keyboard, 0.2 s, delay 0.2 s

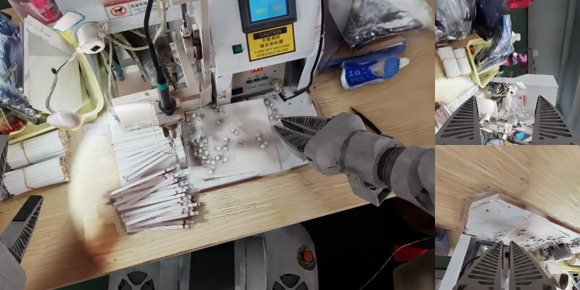R 121 755 303, -50 70 52, -72 0 -69, 12. L -257 556 157, 2 34 94, -1 -94 34, 119. Camera 798, 0 94 33, 100 0 0

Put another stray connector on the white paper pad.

R> d2 r2 w2 x1
